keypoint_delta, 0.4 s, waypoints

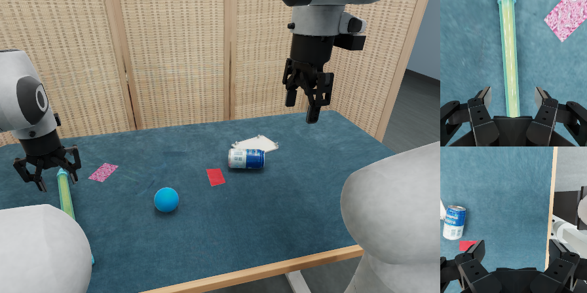R 171 244 528, -1 100 -4, 25 -3 -97, 85. L -418 452 541, 1 100 1, 89 -1 46, 60. Camera 543, 0 53 85, 100 0 0

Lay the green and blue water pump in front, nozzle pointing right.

L495512507493501501505499497
